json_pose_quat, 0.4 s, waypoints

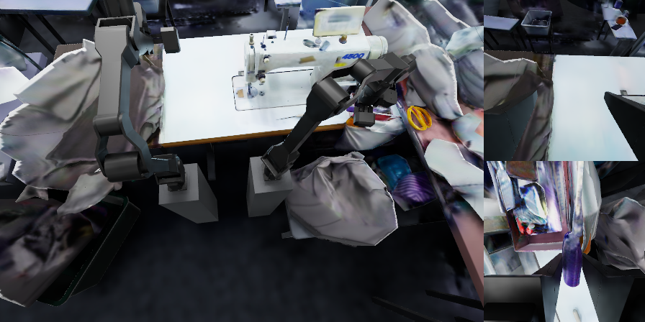R 186 -515 77, 13 -14 -98, -95 28 -16, 19. L 355 171 285, 76 0 -65, 0 -100 0, 85. Camera -237 -32 774, 36 -4 -93, -11 -99 0
{"right": {"position": [0.186, -0.515, 0.077], "rotation": [0.008, -0.594, 0.799, -0.096], "gripper": 0.019}, "left": {"position": [0.355, 0.171, 0.285], "rotation": [0.001, 0.909, -0.002, 0.417], "gripper": 0.085}}

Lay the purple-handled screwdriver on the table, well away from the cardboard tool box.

{"right": {"position": [0.218, -0.353, 0.066], "rotation": [0.109, -0.674, 0.701, -0.206], "gripper": 0.007}, "left": {"position": [0.336, 0.235, 0.304], "rotation": [-0.039, 0.906, 0.086, 0.413]}}
